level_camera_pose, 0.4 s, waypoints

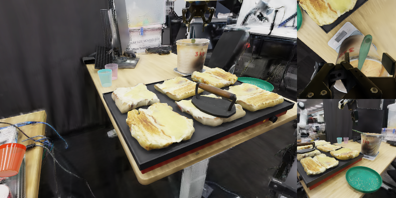R 226 108 875, 6 97 22, -97 0 23, 62. Camera 382, -1 48 88, 100 2 0
R557527469506597522403500523062

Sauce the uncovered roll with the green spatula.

R555528469505597522403500523062
